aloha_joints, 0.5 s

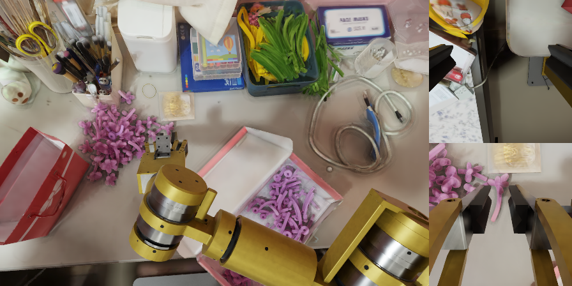R joints -33 106 39 -48 1 81 63, 557 5 59, 60 1 -80, 2 -100 0, 20. L joints 34 50 -63 -114 -79 136 -68, 339 482 150, -3 0 -100, -3 -100 0, 91. Camera 332 -49 774, 28 -8 -96, -6 -100 6
[0.595, 0.869, -1.092, -1.985, -1.372, 2.366, -1.192, 1.00, -0.576, 1.845, 0.678, -0.834, 0.015, 1.406, 1.092, 0.21]

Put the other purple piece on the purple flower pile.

[0.595, 0.869, -1.092, -1.985, -1.372, 2.366, -1.192, 1.00, -0.580, 1.877, 0.724, -0.640, -0.025, 1.231, 1.080, 0.22]
